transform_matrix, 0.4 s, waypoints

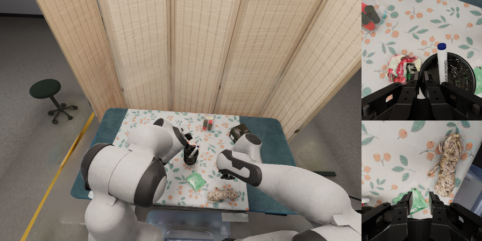R 347 -144 155, -5 18 -98, -96 -26 0, 28. L 503 50 149, 21 -48 -85, -92 -39 -1, 7. Camera -64 79 1068, 64 3 -77, 8 -100 3
right matrix: 0.257 -0.965 -0.055 0.347 -0.948 -0.262 0.182 -0.144 -0.190 0.005 -0.982 0.155; gripper: 0.028
left matrix: 0.334 -0.919 0.209 0.503 -0.786 -0.394 -0.476 0.050 0.520 -0.006 -0.854 0.149; gripper: 0.007

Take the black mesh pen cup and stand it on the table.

right matrix: 0.224 -0.975 -0.002 0.281 -0.975 -0.224 0.004 -0.172 -0.004 0.001 -1.000 0.112
left matrix: 0.243 -0.959 0.148 0.502 -0.819 -0.284 -0.499 0.172 0.520 0.000 -0.854 0.148; gripper: 0.000
